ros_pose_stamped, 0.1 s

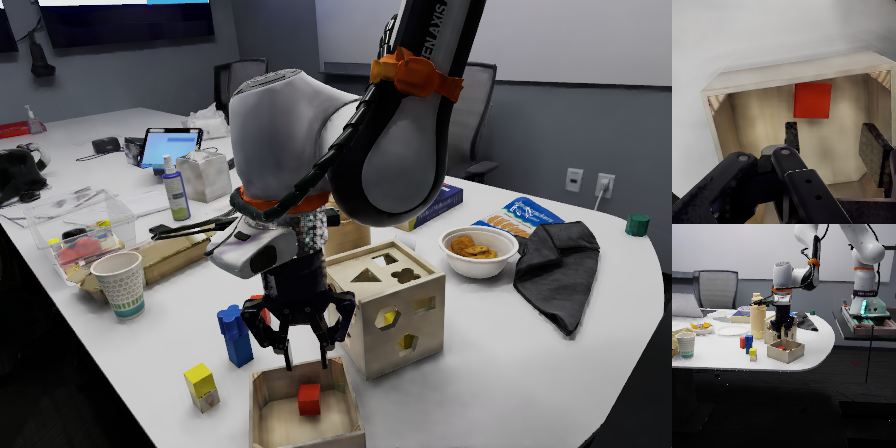R 435 311 96, 0 0 -100, -68 -73 0, 42. Camera 78 555 481, 68 -60 -42, -69 -72 -8
pose: {position: {x: 0.4350, y: 0.3111, z: 0.0962}, orientation: {x: 0.930, y: -0.367, z: 0.001, w: 0.002}}
gripper: {position: 0.0418}

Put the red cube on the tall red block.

pose: {position: {x: 0.4359, y: 0.3118, z: 0.0910}, orientation: {x: 0.929, y: -0.369, z: 0.002, w: 0.002}}
gripper: {position: 0.0415}
